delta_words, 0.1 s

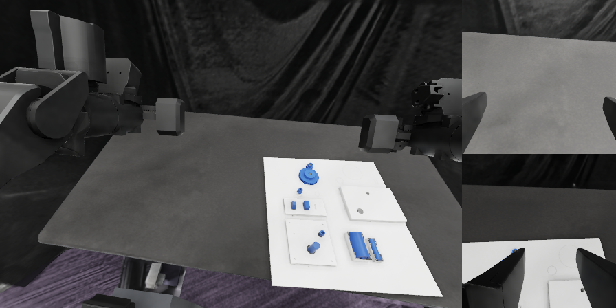R 320 276 282, 7 65 76, 100 0 -10, 37. L -168 263 328, 10 62 78, 99 -2 -11, 86. Camera 553, 0 77 64, 100 0 0

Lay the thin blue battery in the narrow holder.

done
